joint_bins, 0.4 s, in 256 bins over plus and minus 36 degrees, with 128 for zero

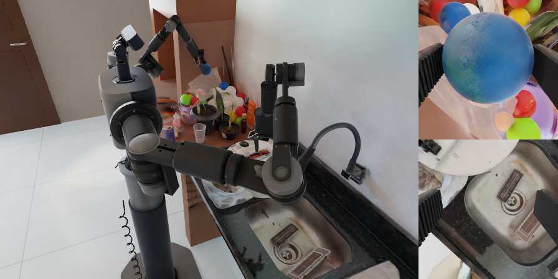R joints 7 41 30 -105 98 109 10, 430 -338 304, 22 15 -96, 74 -67 7, 73. L joints 10 37 -52 -100 -77 107 -6, 527 535 309, 49 -14 -86, -48 -87 -13, 67. Camera -67 -994 902, 31 77 -56, 93 -37 0

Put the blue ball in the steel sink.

158 93 48 123 188 52 147 250 128 128 128 128 128 128 128 215
